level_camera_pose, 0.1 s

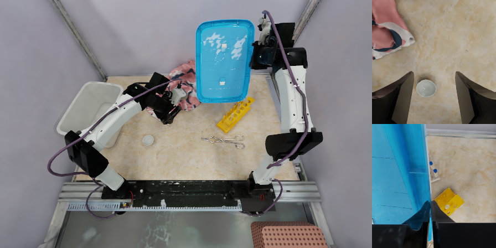R 265 508 571, -8 59 80, 100 4 7, 2. L -106 666 411, 40 88 27, 53 2 -85, 55. Camera 859, -3 87 48, 100 3 0
R566627393492559580600504507002 L473667353540588527553502415055

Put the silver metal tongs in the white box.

R566627393492559580600504507000 L485669352544586525545503411056
